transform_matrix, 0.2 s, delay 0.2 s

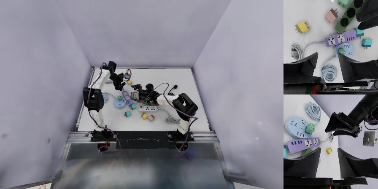R 347 88 164, 26 95 -18, 59 -1 81, 54. L 405 189 138, 11 -50 -86, -97 -24 1, 70. Camera -167 11 944, 52 -1 -86, -1 -100 0
right matrix: -0.761 0.593 0.264 0.347 0.322 -0.009 0.947 0.088 0.564 0.805 -0.184 0.164; gripper: 0.054
left matrix: 0.210 -0.972 0.109 0.405 -0.834 -0.236 -0.498 0.189 0.510 0.014 -0.860 0.138; gripper: 0.070

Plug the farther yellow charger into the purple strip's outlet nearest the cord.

right matrix: -0.867 0.398 0.301 0.351 0.364 0.093 0.927 0.118 0.341 0.913 -0.226 0.168; gripper: 0.055
left matrix: 0.341 -0.890 0.302 0.476 -0.674 -0.455 -0.582 0.165 0.656 -0.005 -0.755 0.103; gripper: 0.069
